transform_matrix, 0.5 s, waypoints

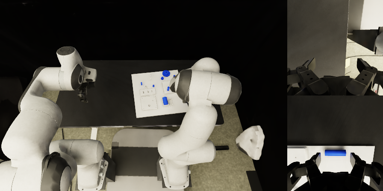R 431 -374 46, 0 1 -100, -99 -10 0, 61. L 324 250 297, -4 1 -100, -100 0 4, 85. Camera -182 -46 1140, 50 -2 -86, -3 -100 1
right matrix: 0.100 -0.995 0.000 0.431 -0.995 -0.100 0.006 -0.374 -0.006 -0.001 -1.000 0.046; gripper: 0.061
left matrix: -0.001 -0.999 -0.039 0.324 -1.000 0.001 0.006 0.250 -0.006 0.039 -0.999 0.297; gripper: 0.085

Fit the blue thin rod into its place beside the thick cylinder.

right matrix: 0.100 -0.995 -0.001 0.431 -0.995 -0.100 0.004 -0.375 -0.004 0.000 -1.000 0.033
